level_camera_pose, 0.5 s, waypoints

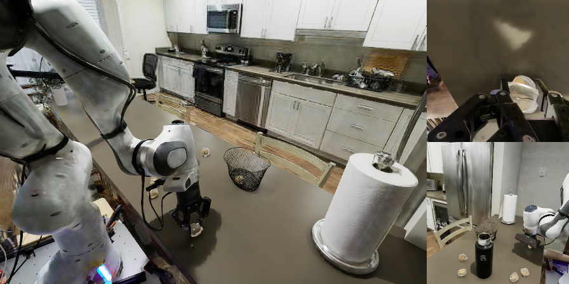R -40 575 450, 18 94 -30, 86 0 52, 35. Camera 594, 2 48 87, 100 -4 0
R490644363518594470586500552035

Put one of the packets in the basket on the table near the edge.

R490644362518594470586500552067
